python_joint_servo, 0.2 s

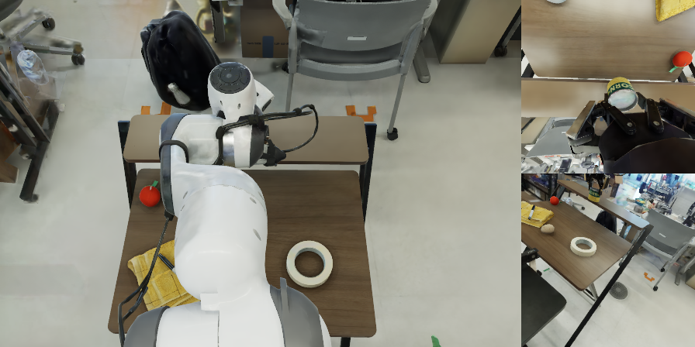R joints 10 58 -6 -63 6 136 -3, 828 90 175, 24 3 -97, -11 99 0, 64. Camera 245 2 1034, 51 3 -86, 5 -100 -1
arm.servo_j([0.177, 1.019, -0.111, -1.104, 0.106, 2.377, -0.048])
arm.gripper.move(0.064)

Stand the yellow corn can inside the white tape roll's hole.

arm.servo_j([0.178, 1.025, -0.112, -1.101, 0.106, 2.380, -0.048])
arm.gripper.move(0.024)
